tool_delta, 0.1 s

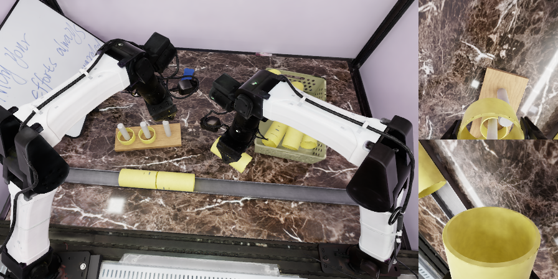R 73 614 271, -15 98 -15, 57 21 79, 52. L -113 595 401, 18 97 15, 40 6 -91, 51. Camera 724, 2 89 46, 100 -2 0

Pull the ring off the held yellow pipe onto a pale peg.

R488484507489495471460 L487515501492494499460
